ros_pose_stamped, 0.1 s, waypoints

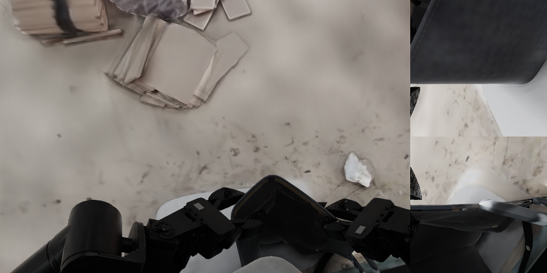R 252 -235 200, 40 26 -88, -56 83 -1, 10. L 303 -110 196, 25 -69 -68, 83 52 -22, 40. Camera 142 16 1103, 32 -8 -94, -24 -97 0
right_pose: {position: {x: 0.2522, y: -0.2351, z: 0.1997}, orientation: {x: -0.286, y: 0.926, z: 0.070, w: 0.236}}
right_gripper: {position: 0.0101}
left_pose: {position: {x: 0.3034, y: -0.1095, z: 0.1956}, orientation: {x: 0.405, y: 0.822, z: -0.278, w: 0.288}}
left_gripper: {position: 0.0398}

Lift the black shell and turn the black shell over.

right_pose: {position: {x: 0.2497, y: -0.2358, z: 0.1998}, orientation: {x: -0.287, y: 0.926, z: 0.071, w: 0.235}}
right_gripper: {position: 0.0000}
left_pose: {position: {x: 0.3083, y: -0.1059, z: 0.1957}, orientation: {x: 0.403, y: 0.823, z: -0.278, w: 0.289}}
left_gripper: {position: 0.0191}
